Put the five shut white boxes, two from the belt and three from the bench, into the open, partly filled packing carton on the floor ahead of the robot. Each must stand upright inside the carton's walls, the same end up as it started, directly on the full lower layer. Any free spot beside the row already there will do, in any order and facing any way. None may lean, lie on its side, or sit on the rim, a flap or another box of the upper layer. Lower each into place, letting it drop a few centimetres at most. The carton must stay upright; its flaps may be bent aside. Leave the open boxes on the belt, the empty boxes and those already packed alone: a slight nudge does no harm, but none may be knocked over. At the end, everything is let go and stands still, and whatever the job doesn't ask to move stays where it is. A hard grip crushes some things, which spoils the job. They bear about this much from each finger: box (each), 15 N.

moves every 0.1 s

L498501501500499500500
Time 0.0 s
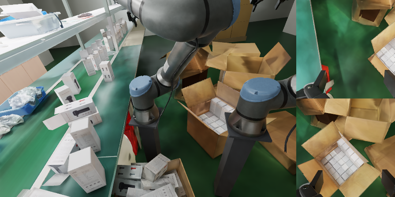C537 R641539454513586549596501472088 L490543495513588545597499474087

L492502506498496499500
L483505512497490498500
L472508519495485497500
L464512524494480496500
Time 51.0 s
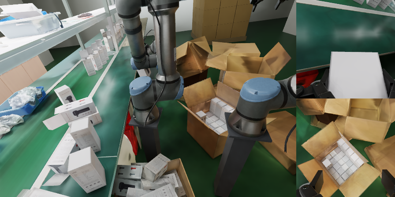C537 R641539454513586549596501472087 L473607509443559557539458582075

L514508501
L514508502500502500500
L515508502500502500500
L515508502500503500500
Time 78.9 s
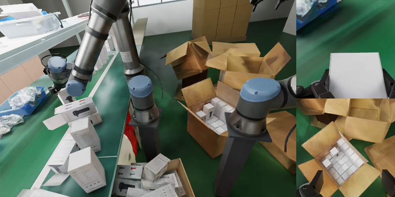C537 R641539454513586549596501472087 L347611444449572547568500574075

hold
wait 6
L500499499498500502500
L500499499496500503500
L500498500494500505500
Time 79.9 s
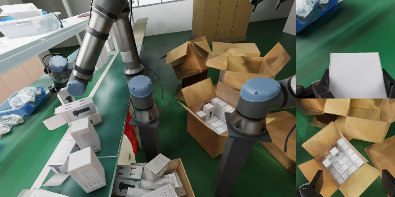C537 R641539454513586549596501472087 L347610444447572545567504574075

L500498500493500506500
L500497500492500507500
L500497499492500507500
L500496500493500506500
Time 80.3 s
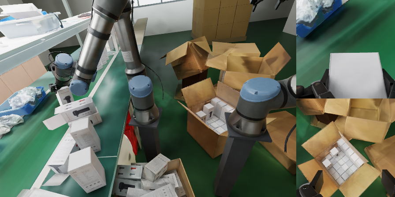C537 R641539454513586549596501472087 L347609444441571538566517573075

L500496500494500506500
L500496500494500505500
L500495499494500505500
L500495499495500504500
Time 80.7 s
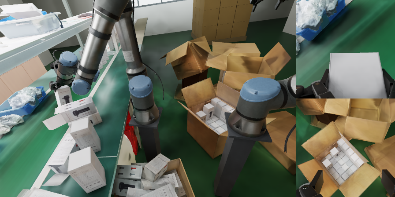C537 R641539454513586549596501472087 L347607444436569533565526571075

L500494500496500504500
L500494500496500504500
L500493500497500503500
L500491500497500502500
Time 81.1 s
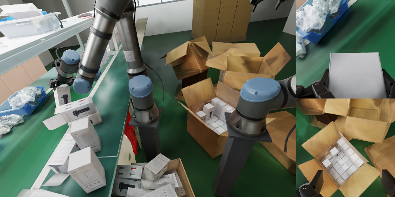C537 R641539454513586549596501472087 L347605444433568530564532570075

L500490500
L499493500
L499498500
hold
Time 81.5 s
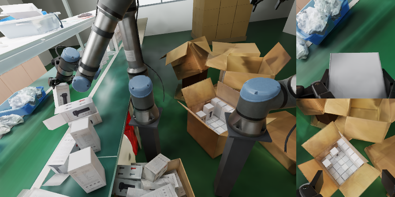C537 R641539454513586549596501472087 L347603444432568529563534570075

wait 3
L505499502500499501500
L511498504499497501500
L515498507499496501500
L515497507499496501500
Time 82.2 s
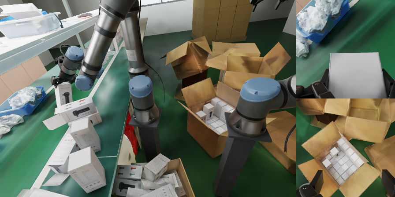C537 R641539454513586549596501472087 L350602445431567526561535571075

L515497507499497501500
L515497506499497501500
L515498506499497501500
L514498506499496501500
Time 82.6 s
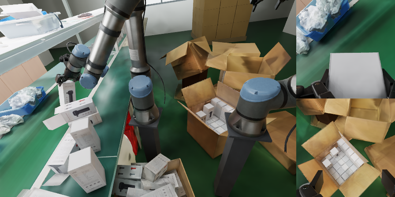C537 R641539454513586549596501472087 L356602448429567522557537573075

L515498507499496501500
L515497507499497500500
L515498506499497500500
L515498506499497500500
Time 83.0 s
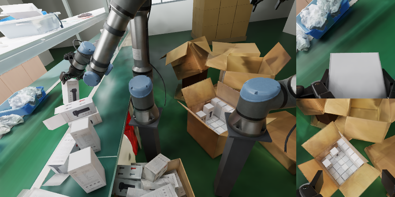C537 R641539454513586549596501472087 L361601450428567518554538575075

L515499506499497501500
L515497507499497501500
L515497506499497501500
L515498506499497501500
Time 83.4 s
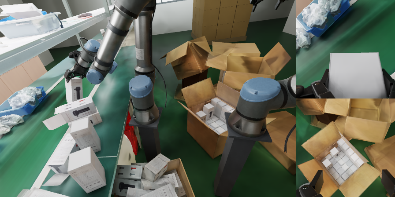C537 R641539454513586549596501472087 L367600452426566514551540577075

L515499506500497501500
L515498506500497500500
L515497506499497500500
L516498506
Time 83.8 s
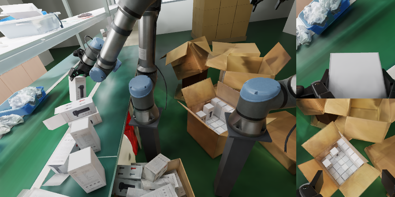C537 R641539454513586549596501472087 L372599455425566511548541578074

L516499506499497501500
L516499506
L515499506499497500500
L515498506499498500500
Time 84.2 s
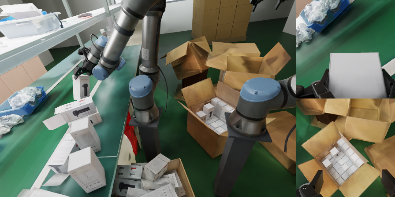C537 R641539454513586549596501472087 L378598457425565508545542579074

L515499505500497500500
L515498505
L515499505500498500500
L516499506
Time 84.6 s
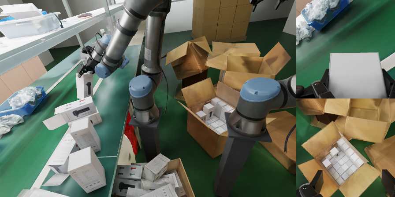C537 R641539454513586549596501472087 L383597459424565506543542580074

L516499506500498500500
L516499505
L515499505500498500500
L515499505500498500500
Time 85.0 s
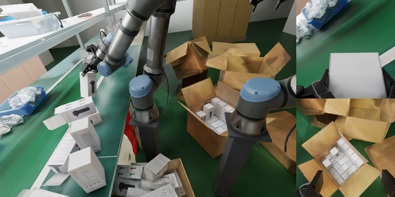C537 R641539454513586549596501472087 L389597461424565505541542581074

L516500505
L516499505500498500500
L516500505
L515499505
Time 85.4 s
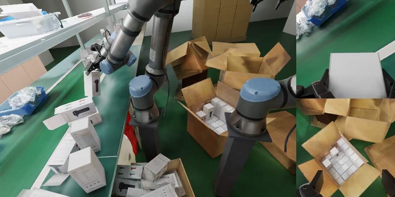C537 R641539454513586549596501472087 L394597463424565503539542582074

L515499505
L516499505500499499500
L516500505
L515499505
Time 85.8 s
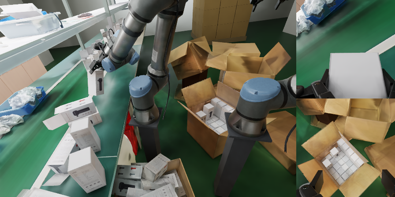C537 R641539454513586549596501472087 L400596465424565503539542582074

L515499504
L516500504500499500500
L516500504
L516501504
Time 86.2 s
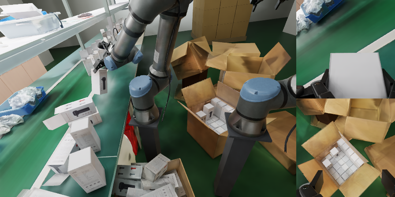C537 R641539454513586549596501472087 L406596467424565502538542582074

L515500504
L515500504
L516500504
L516500504
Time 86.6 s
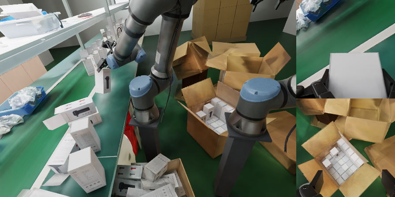C537 R641539454513586549596501472087 L411596468424565502538542582074

L516500504
L515500504
L515500504500501500500
L515500504
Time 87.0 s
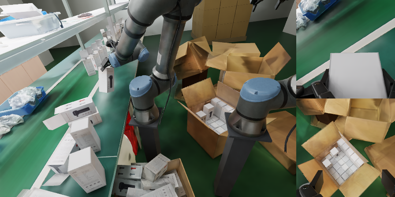C537 R641539454513586549596501472087 L417596470424565503539542582074

L516501504
L516501503499501500500
L516500504
L515500504
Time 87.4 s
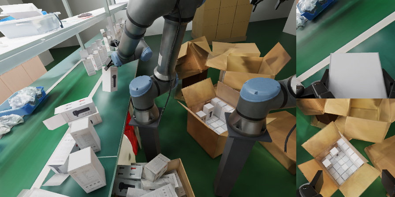C537 R641539454513586549596501472087 L423597471424565503540542581074

L516501504500501500500
L515501503
L516501503500502500500
L516502502
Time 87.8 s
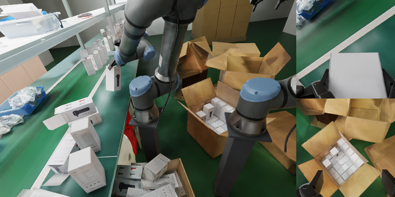C537 R641539454513586549596501472087 L429597473424565505541542581074

L516501503500502500500
L516502502
L515502503500502500500
L515502503
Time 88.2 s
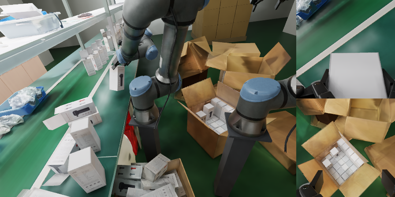C537 R641539454513586549596501472087 L435598474425565506543542580074

L515502503500503500500
L516502503
L516502502500503500500
L516503502
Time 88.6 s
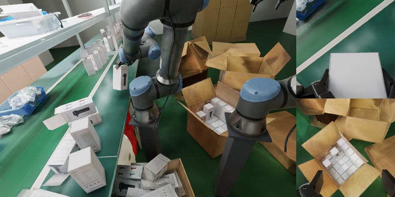C537 R641539454513586549596501472087 L440598475425565509546542578074

L515503502500502501500
L515503503500502501500
L515503503500503500500
L516503502
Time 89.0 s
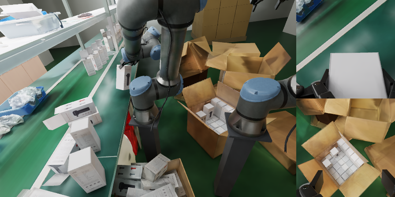C537 R641539454513586549596501472087 L446599476425565511548542577074

L516503502499502500500
L516503502500503500500
L515504502500503500500
L515504502500503500500
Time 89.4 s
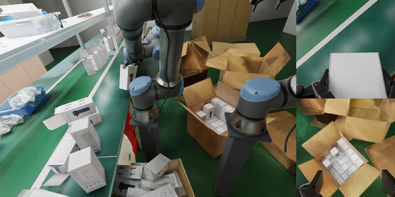C537 R641539454513586549596501472087 L452600477426565514551542575074

L516504502
L515504502500503500500
L515504503500503500500
L515504503500503500500
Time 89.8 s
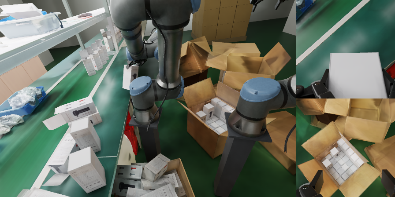C537 R641539454513586549596501472087 L458602478426565517553542573074

L516504502499503500500
L515504502
L515505502500503500500
L515505502500503500500
